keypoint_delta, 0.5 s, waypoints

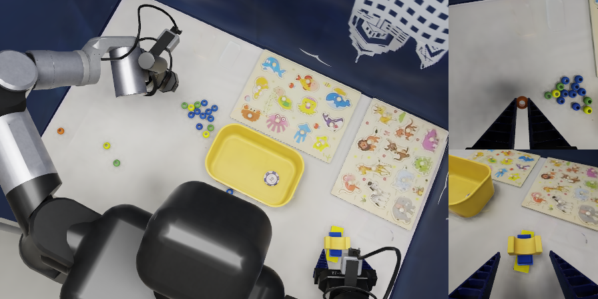R 279 1315 79, 3 63 78, 100 -1 -3, 76. L -151 1297 523, 20 92 33, 84 1 -54, 18. Camera 1397, 0 97 25, 100 0 0

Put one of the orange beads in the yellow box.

R502487496492499500501501501 L547494463490498508514499493
